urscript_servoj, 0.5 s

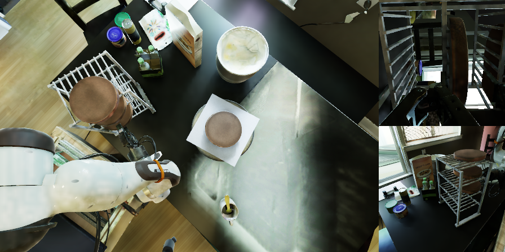R joints -28 33 -27 -141 66 74 -87, 322 -61 207, 41 91 0, 1 -1 100, 50. Camera 430 -375 968, 7 9 -99, 54 -84 -4
servoj([-0.4849, 0.5823, -0.4635, -2.4670, 1.1432, 1.2901, -1.5133])
rq_move(111)

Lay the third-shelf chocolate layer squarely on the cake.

servoj([-0.4461, 0.5617, -0.4458, -2.5149, 1.2057, 1.3357, -1.5292])
rq_move(206)
